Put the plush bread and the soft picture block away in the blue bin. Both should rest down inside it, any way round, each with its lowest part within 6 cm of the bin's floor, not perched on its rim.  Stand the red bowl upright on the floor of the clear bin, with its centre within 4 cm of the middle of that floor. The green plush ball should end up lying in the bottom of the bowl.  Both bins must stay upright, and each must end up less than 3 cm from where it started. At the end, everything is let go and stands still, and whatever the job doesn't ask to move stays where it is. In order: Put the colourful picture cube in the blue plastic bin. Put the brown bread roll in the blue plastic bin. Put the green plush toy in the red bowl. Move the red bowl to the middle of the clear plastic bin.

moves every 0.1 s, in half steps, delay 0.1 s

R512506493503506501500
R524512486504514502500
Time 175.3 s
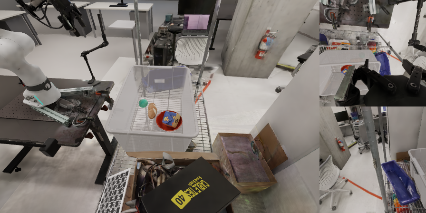C546 R397565444525595518498482598088e262510422

R549522472507526505500
R569532460511536507500
R569530463513534506500
R575530462514536508500
R582526462516538507500
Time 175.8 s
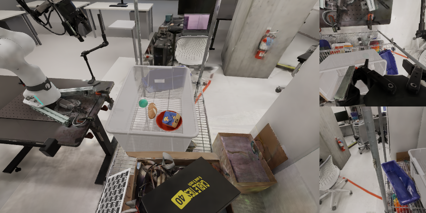C546 R405571438525595518515478596088e269506424

R575518466513536506500
R581520465514538508500
R586522462516540507500
R580518466516538507500
R584522461516538507500
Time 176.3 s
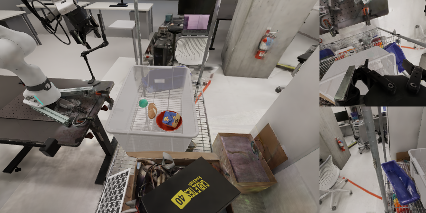C546 R417576431525595519537473589088e282500425

R587524459516542507500
R580520463513538506500
R584524461514538508500
R590524460514540508500
R583520464513536506500
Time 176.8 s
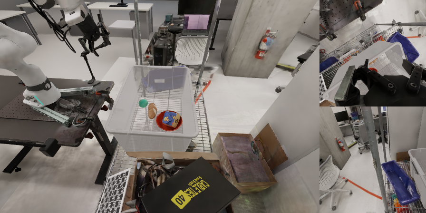C546 R429582424525595520558469576088e296497425

R588524461516538507500
R590526460516542507500
R582522462515538505500
R587524459516540507500
R589526458516542507500
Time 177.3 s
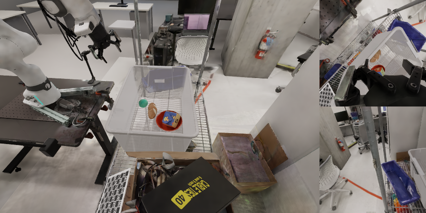C546 R441588418525594521574467558088e311495423

R582522462513538506500
R585526460513540506500
R589530458516544507500
R575524466515536505500
R579528464516540507500
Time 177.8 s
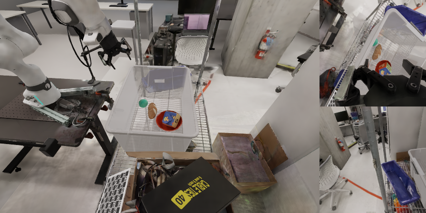C546 R454594411526594522587467537088e325497420

R584530461516546507500
R589534458518552508500
R591540457518556508500
R588544456519556510500
R586544457519556510500
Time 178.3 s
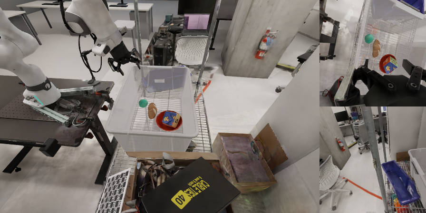C546 R465601404527594522595471506088e338501417

R587546459516546507500
R589550458514536504500
R591554457511528503500
R572538465508520502500
R572542465507518500500
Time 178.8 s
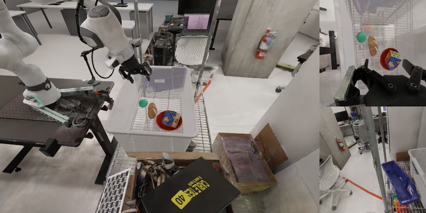C546 R477611397528593523596475484088e352508413

R574544464507518500500
R579552461507520500500
R569542467505516501500
R571550466505516501500
R573554467507518500500
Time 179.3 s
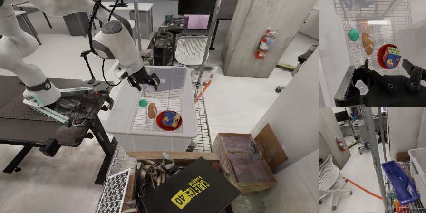C546 R486621392528593523594477476088e362516410

R578560462507520500500
R567550468506516499500
R568554466506518499500
R569556467507518500500
R569558467507520500500
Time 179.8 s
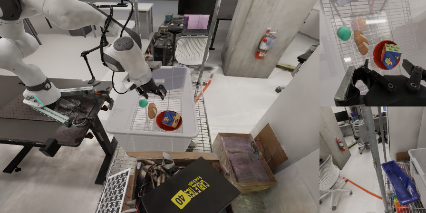C546 R495632387529593523592480467088e372526407

R564552470507518500500
R557548474504516500500
R550538478504514500500
R545528481504512500500
R539520484504510500500
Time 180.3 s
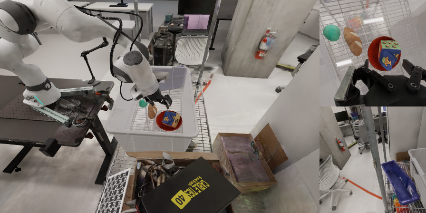C546 R502642383529593523590481460088e378536405

R533516486504510500500
R530512488504508500500
R526512490504508500500
R525512491504508500500
R522512490505508501500
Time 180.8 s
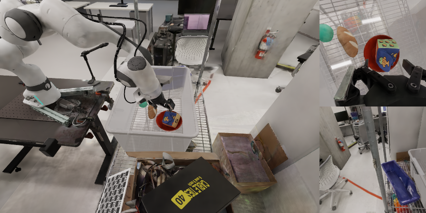C546 R505645382530593522588481457088e381541404

R520508491505506501500
R517502493504506500500
R513498495504504500500
R510494497505504501500
R510492497
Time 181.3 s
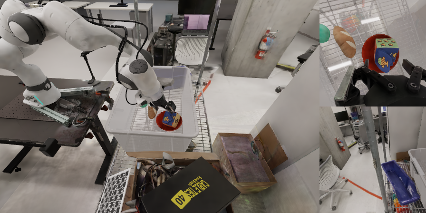C546 R506647381531593522588481456088e382544404

R508494498
R505496497
hold
hold
hold
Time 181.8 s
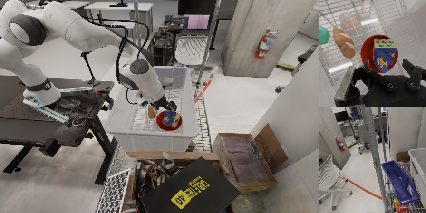C546 R507646381531592523587483454088e382545403

hold
hold
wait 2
R514522504
R526544506497502499500
R535564508
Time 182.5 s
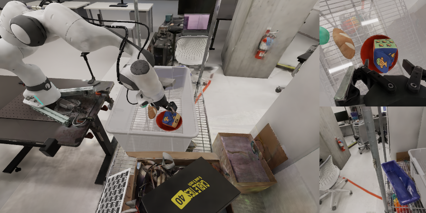C546 R508647381530592524587483454088e383547403

R540574509
R541576511
R540572509
R536560507
R535550505
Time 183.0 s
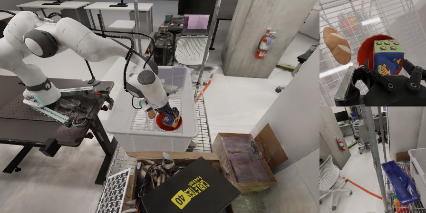C546 R512661384529593524587484454088e387558403

R529536502
R525524499
R520514498496500498460
R514506496496500498460
R510502497496500498460
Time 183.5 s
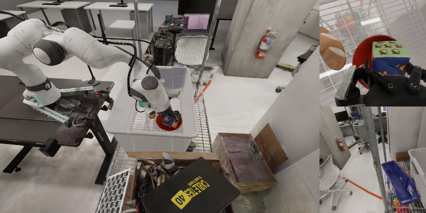C546 R515666384531592524587483453075e388566404

R505500497497500499460
R503502498497500499460
R503502498497500499460
R503502498497500499460
R503502498497500499460
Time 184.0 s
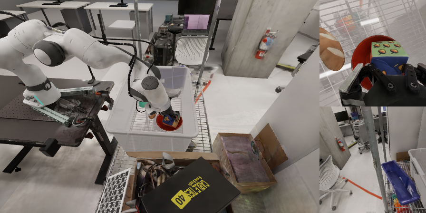C546 R516666384531592524587483453064e388566404

hold
hold
hold
hold
R500472500
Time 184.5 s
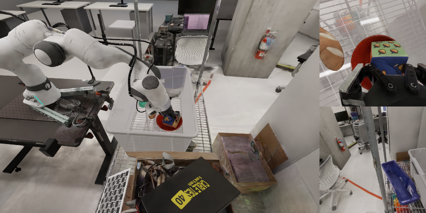C546 R516666384531592523587482454064e388566404

R501444502
R500402504
R497364511
R488342519
R475334524501500506490
R464338530500496507490
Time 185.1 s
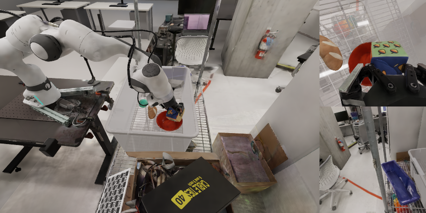C546 R521645385535591522586478453064e387558405

R459344533495494507490
R456352539492492507490
R453356543489490504490
R453360548489488504490
R451362551489488504490
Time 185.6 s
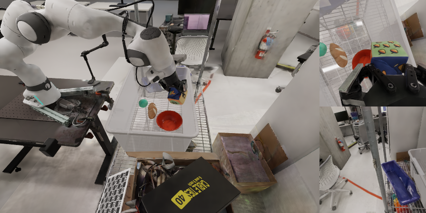C546 R522617392536592518587474459064e383543410

R452372549489488504490
R453382543489490504490
R454424529494494506490
R457460513497496506490
R460490502500498507490
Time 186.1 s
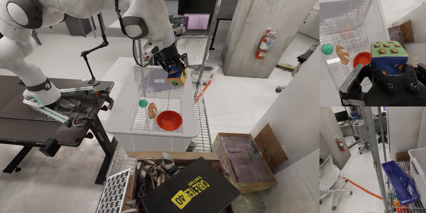C546 R520597400537592513589470466064e379533415

R463504496500498507490
R466504497501498506490
R467498498
R470496501
R474498503
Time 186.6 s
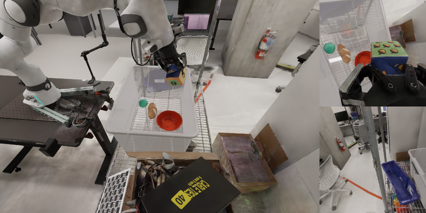C546 R518597399535593513589471466064e377531415

R481502504
R489506504
R498508504
R504506502
R505504501
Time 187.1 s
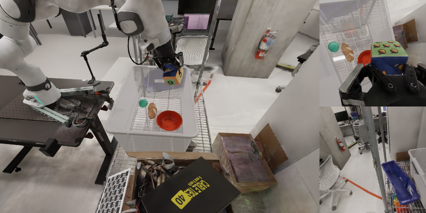C546 R514597399533593513590473467064e375528415

R507500500
R509500499
R509500499
R509500499
R509500499
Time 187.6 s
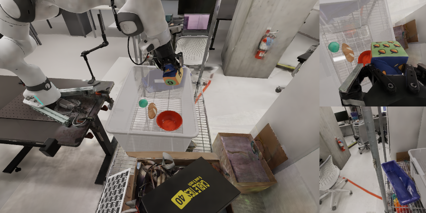C546 R515597400533593514590473467063e375529415

R508500498
R508500498
R508500498
R508500498
R506500499
R506502499
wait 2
R501502506e501500502
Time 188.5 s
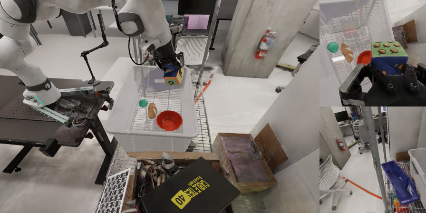C546 R516597400534593514590472467064e376529416

R499506526497498502490e500500507
R500512556491496505490e502498515
R499520591485492506490e501498525
R499524623479490508490e500498532
R498524649475486505490e500496539
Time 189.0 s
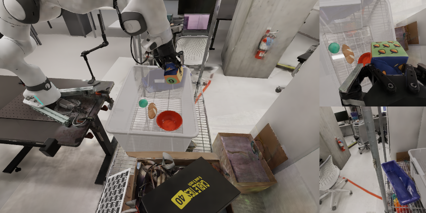C546 R516599410530595511593473473064e377530418

R499520667470484501490e497496543
R497512679470482496490e495492547
R495504688469480490490e492490546
R492494694470480485490e489486545
R487484694475478480490e485484543
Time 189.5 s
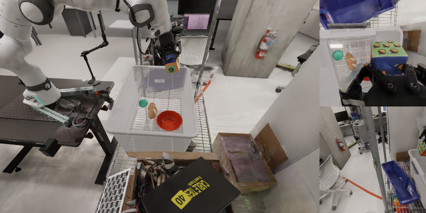C546 R516602444531595497595469492063e377531427

R481478688478478478490e483482539
R478472674483478478490e482480533
R477470652485480478490e481480527
R478472621489484481490e483482519
R483478583493488483490e485482511
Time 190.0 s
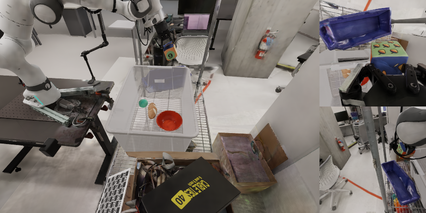C546 R513598476542590490591459509063e376530434

R488486548496492489490e488484503
R491490524498494492490
R492492514499496494490
R492492514500498493490
R490494515500498493490
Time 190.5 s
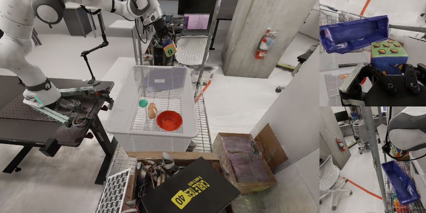C546 R513597480544589490589457511063e376530436

R490494515500498496490
R486496512
R486494508
R489492502
R492494498
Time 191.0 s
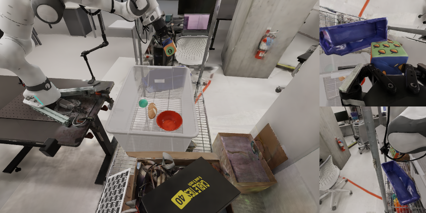C546 R512597483546588491588455512063e375529436

R495496496
hold
hold
hold
hold
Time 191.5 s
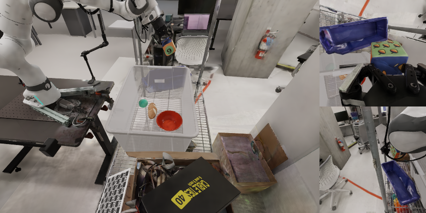C546 R511596482546588490588455512063e375529435

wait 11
R506530506500500496490
R510560510499500491490
R507560508499500494490
R506576506498502492490
R507582505497504490490
R510588506496504489490
